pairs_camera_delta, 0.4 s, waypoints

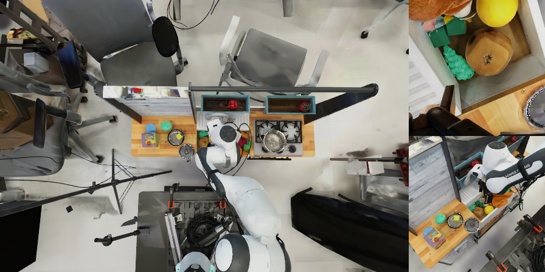R 37 30 1098, -16 11 98, -42 89 -17, 89. Camera 1308, 0 -10 -99

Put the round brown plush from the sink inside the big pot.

position x=-29 y=+6 z=+138 rotation rx=-1.5 ry=+4.7 rz=+5.1
